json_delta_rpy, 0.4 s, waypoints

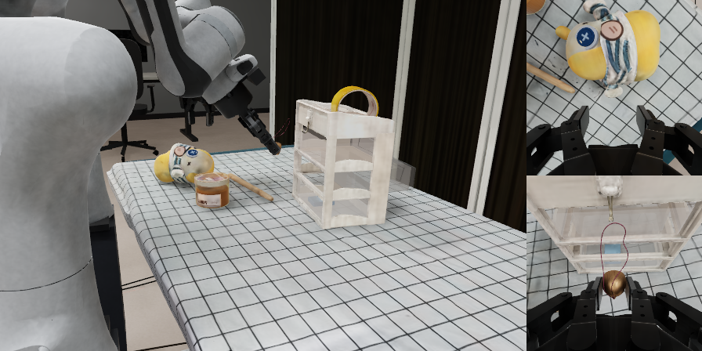R 411 147 162, 64 -3 -77, -10 -99 -5, 26. L 323 492 164, 0 0 -100, -68 74 0, 53. Camera 93 -716 372, 32 90 -29, 94 -33 1

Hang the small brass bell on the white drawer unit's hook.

{"right": {"position": {"x": 5.2, "y": 3.4, "z": -3.6}, "rotation": {"roll": -0.3, "pitch": -0.6, "yaw": -0.1}, "grip": 0.00}, "left": {"position": {"x": 0.1, "y": 0.0, "z": -0.1}}}
